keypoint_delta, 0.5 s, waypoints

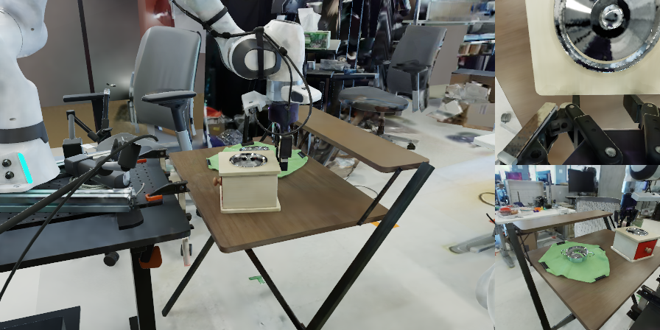R 88 384 967, 0 100 0, -8 0 100, 57. Camera 486, 0 37 93, 100 0 0

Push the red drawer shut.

R505485501502500469498500532
